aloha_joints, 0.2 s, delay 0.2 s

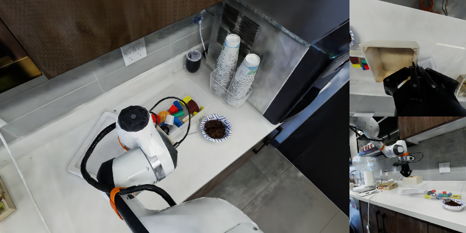R joints 8 13 -10 -109 5 132 -11, 650 -9 191, 16 3 -99, -11 99 1, 5. Camera 360 50 911, 41 -32 -85, -60 -80 0
[0.144, 0.225, -0.179, -1.906, 0.083, 2.299, -0.192, 0.06]

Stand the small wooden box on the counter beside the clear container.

[0.206, 0.148, -0.149, -2.083, 0.030, 2.417, -0.082, 0.00]
